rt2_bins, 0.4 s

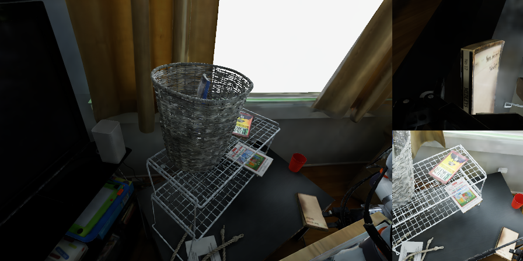R 215 -313 21, 43 73 -54, 29 45 84, 88. Camera 22 457 869, 73 -31 -61, -35 -94 6

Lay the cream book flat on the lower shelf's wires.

0 129 128 128 127 127 128 146
